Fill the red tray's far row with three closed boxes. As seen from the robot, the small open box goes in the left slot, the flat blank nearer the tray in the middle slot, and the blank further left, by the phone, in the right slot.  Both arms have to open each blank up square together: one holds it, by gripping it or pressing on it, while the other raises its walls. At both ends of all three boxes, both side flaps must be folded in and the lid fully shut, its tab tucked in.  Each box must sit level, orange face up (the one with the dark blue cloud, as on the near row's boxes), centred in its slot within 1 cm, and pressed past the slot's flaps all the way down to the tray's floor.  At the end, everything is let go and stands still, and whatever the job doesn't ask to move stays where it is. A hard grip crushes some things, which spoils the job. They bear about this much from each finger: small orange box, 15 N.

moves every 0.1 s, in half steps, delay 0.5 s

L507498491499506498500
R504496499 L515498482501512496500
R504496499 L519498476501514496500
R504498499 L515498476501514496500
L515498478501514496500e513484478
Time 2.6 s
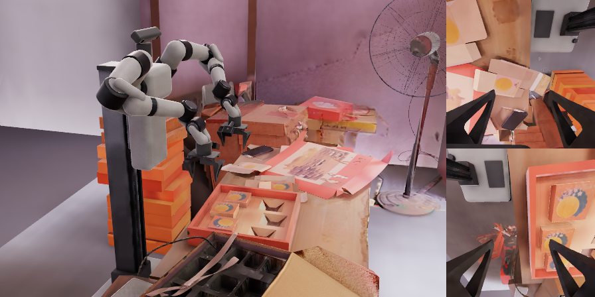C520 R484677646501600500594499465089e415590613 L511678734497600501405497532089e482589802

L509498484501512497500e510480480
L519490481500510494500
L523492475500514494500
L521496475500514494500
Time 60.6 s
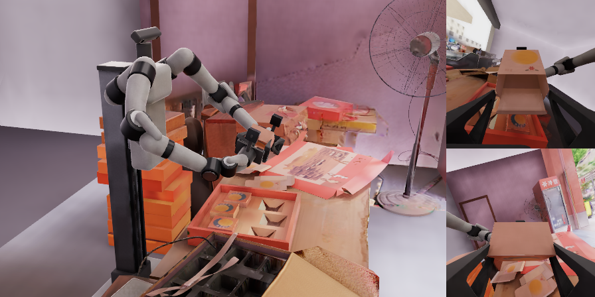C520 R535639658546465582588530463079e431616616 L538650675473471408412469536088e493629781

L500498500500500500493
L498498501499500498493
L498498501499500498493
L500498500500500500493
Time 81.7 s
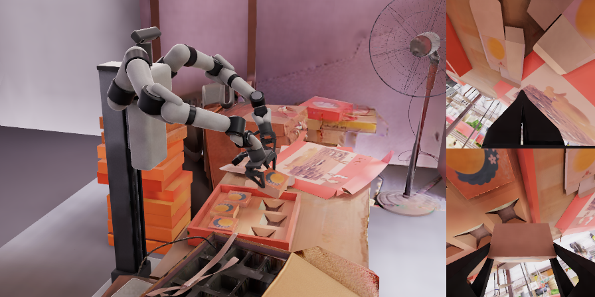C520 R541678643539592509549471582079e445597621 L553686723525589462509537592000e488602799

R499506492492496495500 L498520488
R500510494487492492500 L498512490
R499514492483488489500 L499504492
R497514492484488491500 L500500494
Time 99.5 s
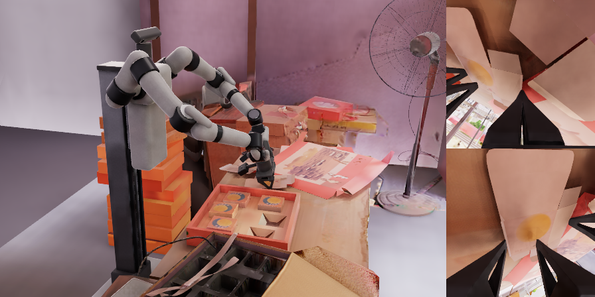C520 R549703693529590533514462591047e467619645 L551704720526589462512536592000e490614794

R497490522 L501502504
R497488527 L503502508
R496492529 L503502508
R497496527 L500502506
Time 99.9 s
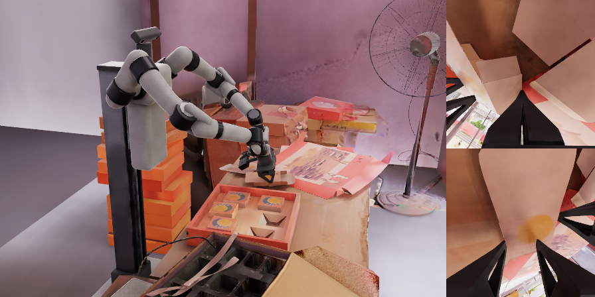C520 R550698696530589535514460591047e467617645 L551704719526588461512537592000e490614794

R495500527
R495500527
R492502507 L502498506
R488502490 L501494508
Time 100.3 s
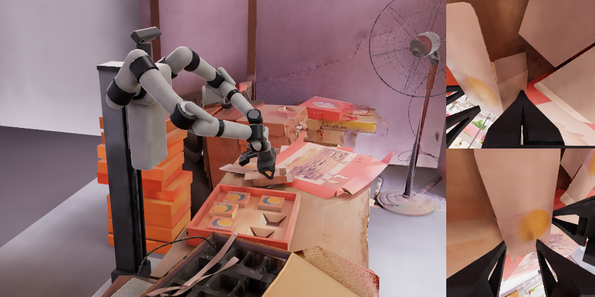C520 R550695699529589534514460591047e468616645 L550704718526588460513538592000e490615794

R487502477 L502490512
R489502474 L502490512
R489496476 L502486506504500499500
R488488479 L499480498506502500500
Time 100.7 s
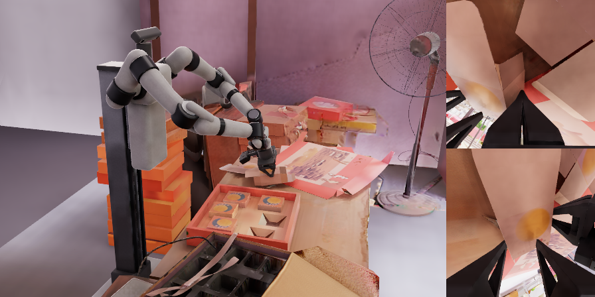C520 R551694702530589534514461591047e468616646 L551704719526588461512537592000e490614794

R489486476 L499480498511500500500
R491488474 L499484503511500502500
R489488476 L497484503511500502500
R489484476 L499484503513500502500
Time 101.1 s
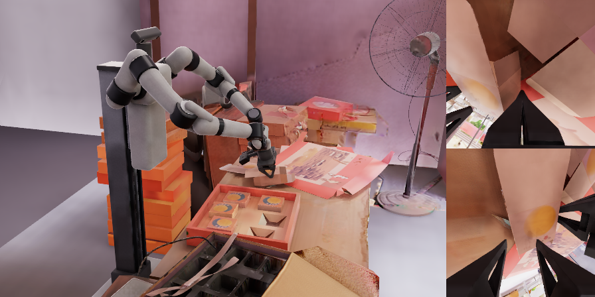C520 R550694698530589534514461591047e467615644 L551703720526588461512537592000e490613795

R491484476 L497484499511502502500
R493488481 L498488501509502501500
R491492482501498502507 L497488497509500501500
R491490480500498500507 L495488498509500501500
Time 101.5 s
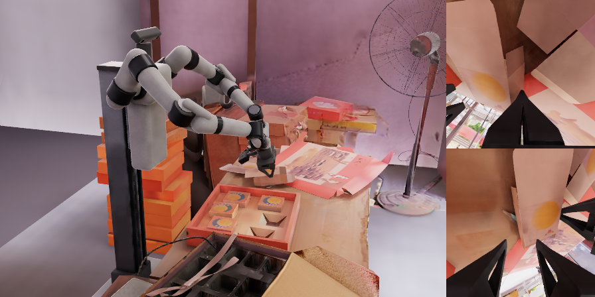C520 R550691694530589534514461591047e466613642 L551700720526590465512532594000e490611795

R492488473 L496484495509502501500
R494488470 L497482497511502502500
R492488471 L497482497513500502500
R492486473 L496484495511500500500
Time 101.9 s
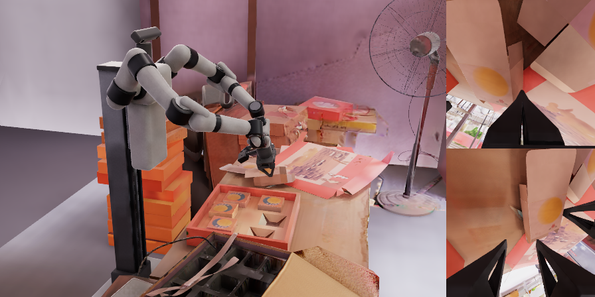C520 R548688689529590534513461591048e464610639 L551697721526593473512525596000e491609794

R494484472 L495484493511502500500
R495490481 L497488497509502501500
R495492481501498502506 L496488495509502501530
R492492477501498502506 L494490496511500500530
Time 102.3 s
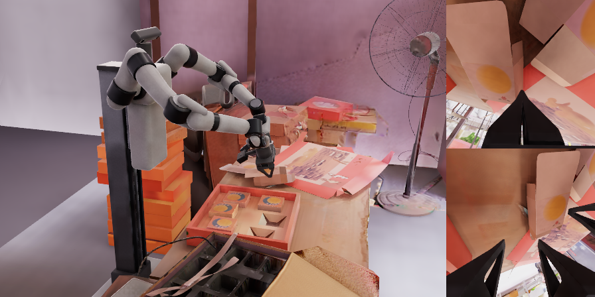C520 R547686684529590533513462591053e463608636 L551695720525595479512519598000e492607793

R495490468 L492488490511500502519
R495492462 L493486488511502502500
R494492466 L498486490511502500500
R494494466 L497488492511500500500
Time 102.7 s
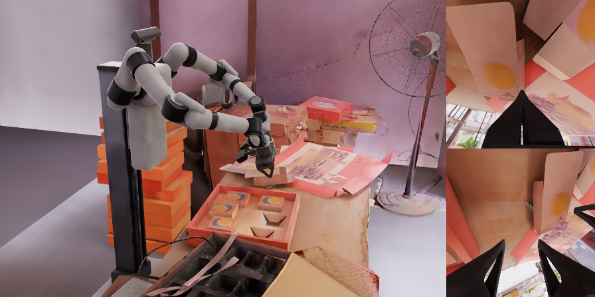C520 R547684680529590533513462591053e461607634 L551692719525596484512514598000e493606792

R494496466 L494490496511500502500
R496496472 L496492495509500501500
R498498482 L497494491511500500531
R498500490 L493498488515500501531
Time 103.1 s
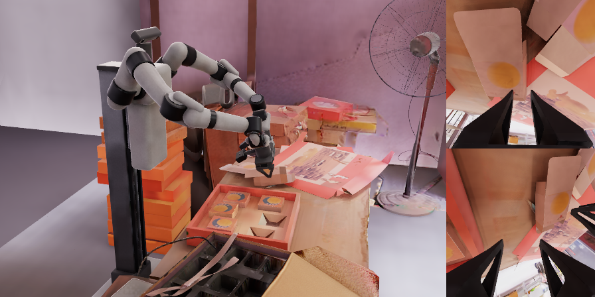C520 R546682676528589535512460591058e460605633 L550690717524597490512507599028e494605790

R496500495 L491498482513502502518
R496500495 L494496483511502502500
R498500494 L496496489513500502500
R498500494 L494496489513500500500
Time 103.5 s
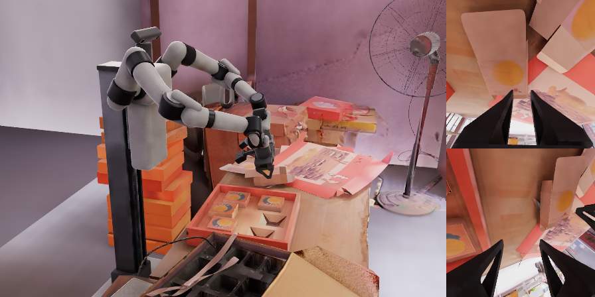C520 R545681671529589535512460591058e459604632 L549688716523597496512501599028e496605787

L494496489509500501500
L497500492507500502531
L501502496508500499531
L498502494508500499517
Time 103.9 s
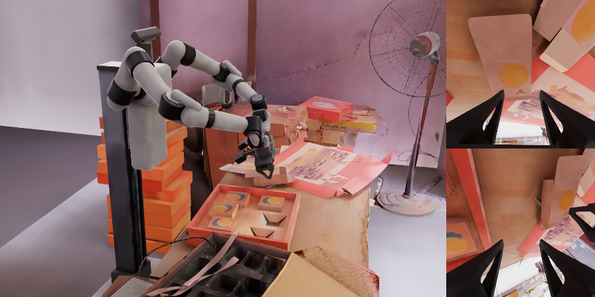C520 R545681670529589535513461591058e459604631 L548688713522597504512493599059e498606783

L496500495509500501500
L499500496509500501500
L497500492509500501500
L495502493509500501500
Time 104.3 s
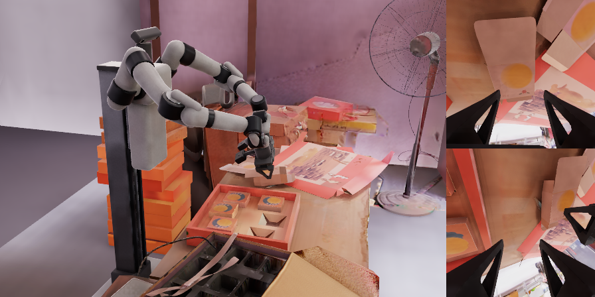C520 R545681670528589535512461591058e459604631 L547688710522597510513487598080e500607779

L495502493508500499500
L496502495508500499500
L498502494509500501500e506486476
L500500494509500501500e508482474
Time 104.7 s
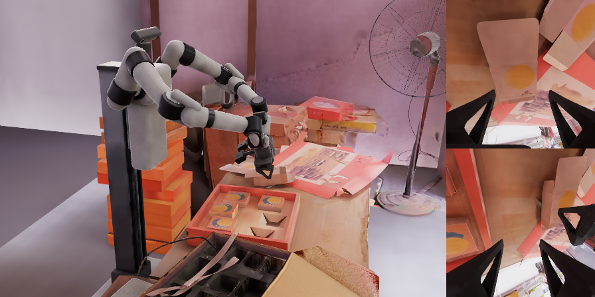C520 R545681670528589535512461591058e459604631 L547688709521597515513482598088e501608777

L502494493
L502494495
L503498501
L501498504
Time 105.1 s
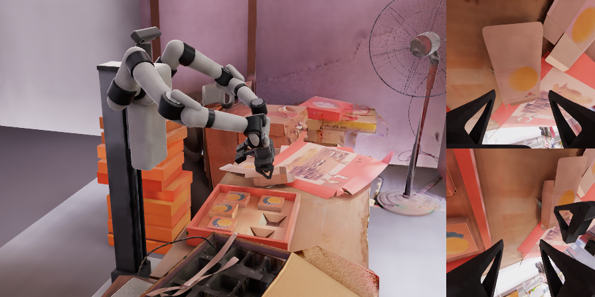C520 R545681670528589535513461591058e459604631 L546689707521596520513477596088e502609773

hold
hold
L501504502494498489500
L501510504489496481500
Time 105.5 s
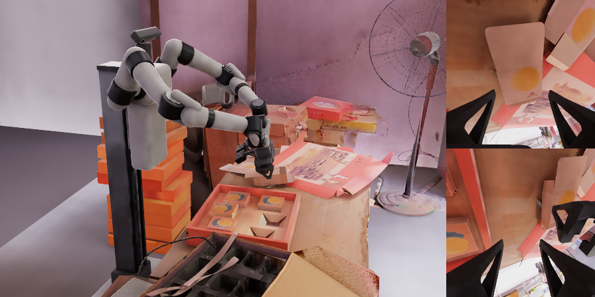C520 R545681669528589534513461591058e459604631 L546689706521595522514475596088e502607771

L499516504484498480500
L499522509484496480500
L500522506491498488500
L497526503
L500522500
L497516499
L497514503
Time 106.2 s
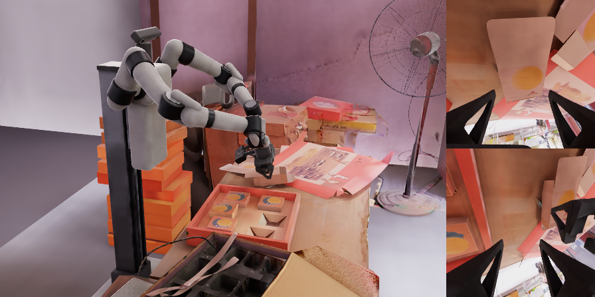C520 R545681669528589534513461591058e459604631 L547690706532593515508482598088e501607775

L500510511
L498508513
L500506511
L498506507
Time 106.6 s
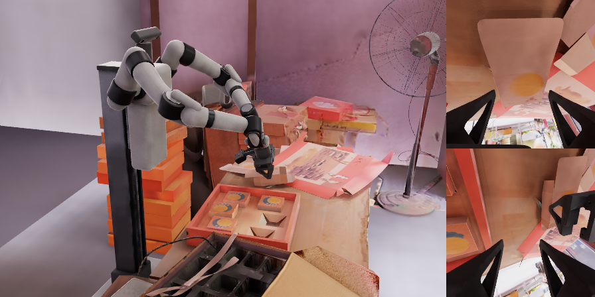C520 R545681669528589534513461591058e459604631 L547693707535593514506483598088e500609777

L498506505
L498510505496502501500
L499512503494502500500
L498514501494502500500
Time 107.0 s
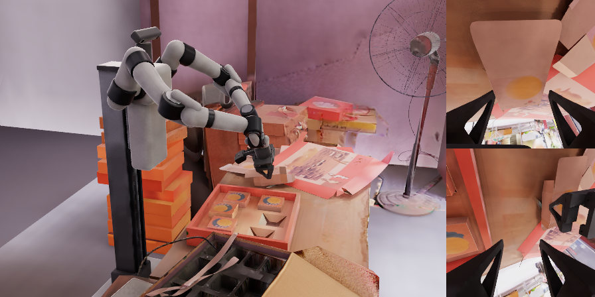C520 R545681669528589534513461591058e459604631 L547695708535593514506483598088e499609778

L498514501494502500500
L500510500494502500500
L500510500491500499500
L501510497489500500500
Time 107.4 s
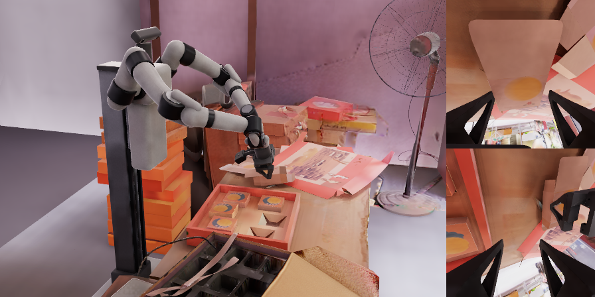C520 R545681669528589534513461591058e459604631 L547696709535593512506485599088e499609779

L498512494487500500500
L501512496487502500500
L501506497491502499500
L504504499494500500500
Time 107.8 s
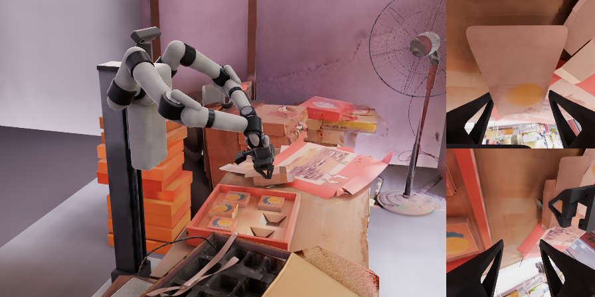C520 R545681669528589534513461591058e459604631 L546698709534594508507489599088e498610780

L503506497494500500500
L501504497496500499495
L503502501497500499495
L504500501497500499495
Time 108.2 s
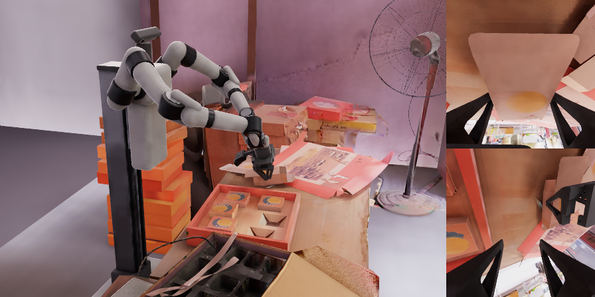C520 R545681669528589534513461591058e459604631 L546700709534594502507496600088e498611782

L504500501497502499495
L502500499497502499495
L502500499500500500495
L500502500500500500495
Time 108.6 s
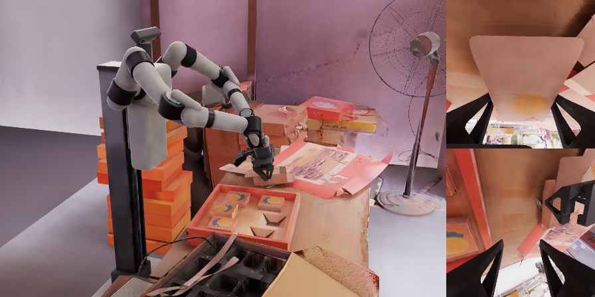C520 R545681669528589534513461591058e459604631 L545701708533594499507498600085e497611782

L500500500500500500495
L500500500500500500507
L500502500
L500500500
